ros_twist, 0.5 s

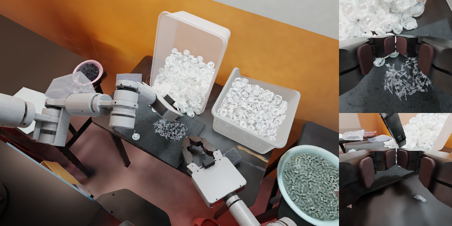R 480 -115 63, 54 81 -23, 83 -56 -3, 12. L 586 -1 39, 48 -11 -87, -36 -93 -8, 12. Camera 75 -252 932, 47 26 -85, 49 -87 0

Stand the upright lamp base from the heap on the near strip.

right_twist: {linear: {x: 0.000, y: 0.000, z: 0.000}, angular: {x: 0.00, y: 0.00, z: 0.00}}
right_gripper: {position: 0.012}
left_twist: {linear: {x: -0.004, y: -0.012, z: -0.011}, angular: {x: -0.02, y: 0.00, z: -0.02}}
left_gripper: {position: 0.012}
